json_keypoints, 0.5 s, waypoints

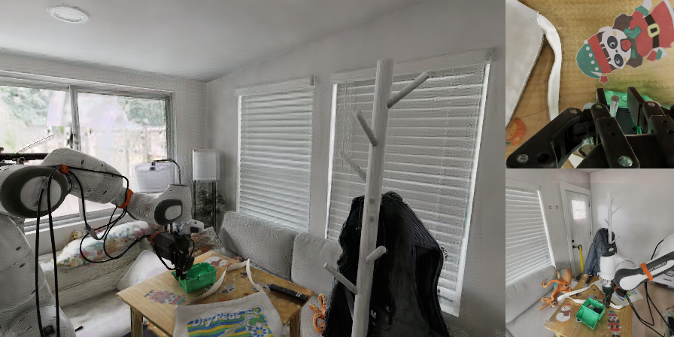R 436 129 85, 0 0 -100, -8 100 0, 26. Camera -49 -738 623, 70 71 -13, 71 -70 2
{"arm": {"points": [436.5, 129.4, 205.5, 438.4, 106.2, 85.5, 434.5, 152.3, 85.5]}}

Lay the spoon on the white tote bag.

{"arm": {"points": [440.8, 130.5, 193.4, 442.4, 107.5, 73.4, 438.4, 153.3, 73.4]}}
